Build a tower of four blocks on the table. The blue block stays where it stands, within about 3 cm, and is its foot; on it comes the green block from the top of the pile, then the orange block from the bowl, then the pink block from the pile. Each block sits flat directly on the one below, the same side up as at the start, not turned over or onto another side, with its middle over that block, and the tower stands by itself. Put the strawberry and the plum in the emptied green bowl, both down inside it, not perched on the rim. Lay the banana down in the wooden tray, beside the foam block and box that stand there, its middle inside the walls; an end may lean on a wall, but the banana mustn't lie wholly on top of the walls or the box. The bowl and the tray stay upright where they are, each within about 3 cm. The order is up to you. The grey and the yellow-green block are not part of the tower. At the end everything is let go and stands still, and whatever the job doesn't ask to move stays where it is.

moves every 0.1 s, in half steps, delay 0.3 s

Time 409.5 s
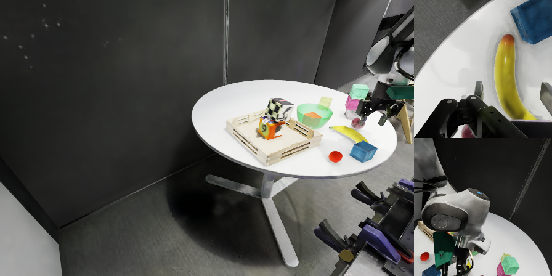C535 R652610421501600498400501506070e635465338

R501500506
hold
hold
hold
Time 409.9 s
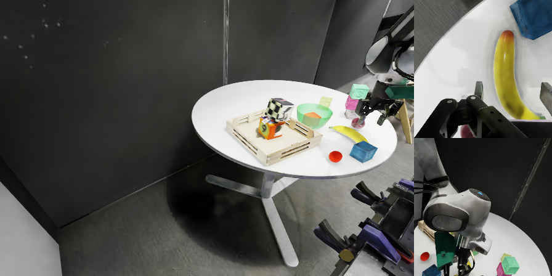C535 R652610423500600499400500506070e635465339

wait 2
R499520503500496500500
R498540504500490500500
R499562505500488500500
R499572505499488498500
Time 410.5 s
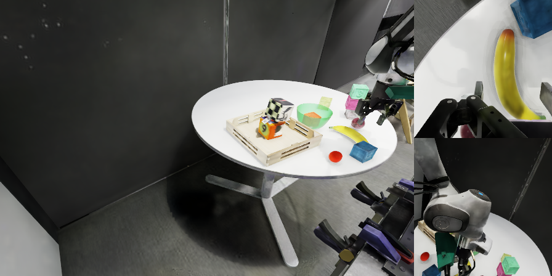C535 R652610423500600500400500505070e635466340

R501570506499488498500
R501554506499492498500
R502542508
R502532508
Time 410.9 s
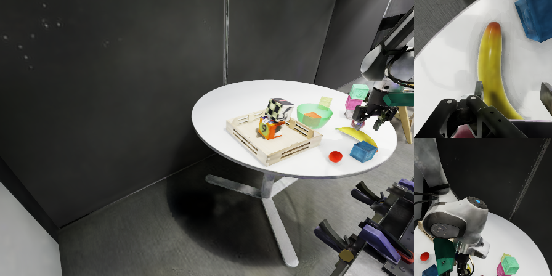C535 R652617423500600500400500500070e635469344

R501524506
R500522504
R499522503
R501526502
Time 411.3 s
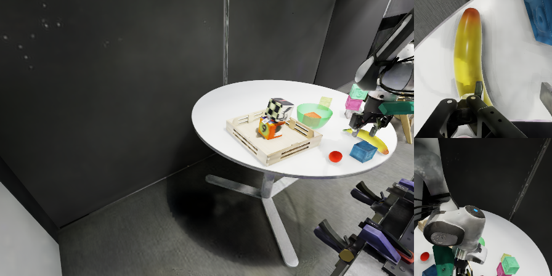C535 R652625424500600499400500497070e635473348

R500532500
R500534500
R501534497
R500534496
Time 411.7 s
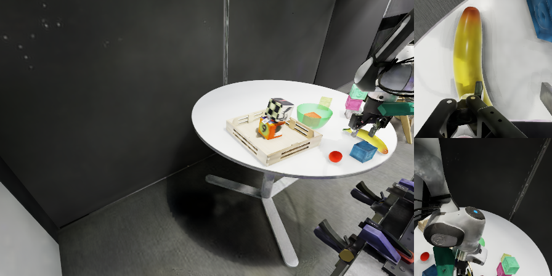C535 R652625424500600500400500498070e635474349

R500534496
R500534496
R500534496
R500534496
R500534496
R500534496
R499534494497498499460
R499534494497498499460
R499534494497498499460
